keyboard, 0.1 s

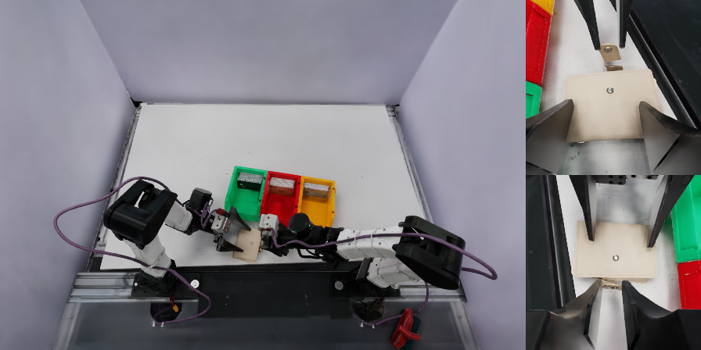R 8 895 288, -85 49 17, 18 -1 98, 20. L -57 924 312, 94 18 -27, -28 3 -96, 69. Camera 957, 0 86 52, 100 -1 0

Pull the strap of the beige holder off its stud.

R> d2 l1 x4
